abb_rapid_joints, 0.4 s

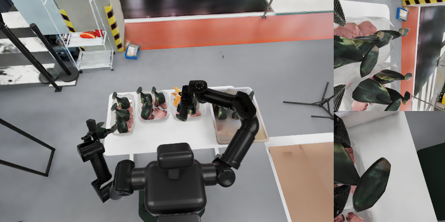R joints 56 -145 -61 -100 -14 -18 79, 441 -127 298, 2 -11 -99, 25 96 -10, 64. L joints 3 23 39 -130 7 73 -57, 446 411 222, 80 -34 -49, -28 -94 20, 95. Camera -132 31 1374, 49 -2 -87, -5 -100 -1
T_ROB_R: MoveAbsJ [56.4,-145.3,-60.9,-99.5,-13.5,-18.1,79.3], vmax, fine, tool0;
T_ROB_R: g_MoveTo 63.9;
T_ROB_L: MoveAbsJ [3.1,23.5,39.0,-129.7,7.1,72.6,-57.4], vmax, fine, tool0;
T_ROB_L: g_MoveTo 94.6;

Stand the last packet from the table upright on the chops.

T_ROB_R: MoveAbsJ [58.5,-148.1,-68.9,-93.4,-31.2,4.8,69.1], vmax, fine, tool0;
T_ROB_R: g_MoveTo 24.2;
